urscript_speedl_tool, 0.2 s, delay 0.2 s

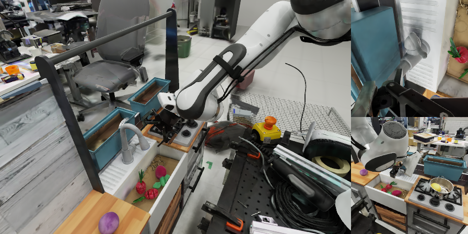R -105 578 621, -62 78 -9, 73 54 -42, 90. Camera 695, 0 60 80, 100 0 0

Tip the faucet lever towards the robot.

speedl(in_tool([0.016, -0.023, -0.010, 0.06, 0.03, -0.03]), a=5)
rq_move(2)
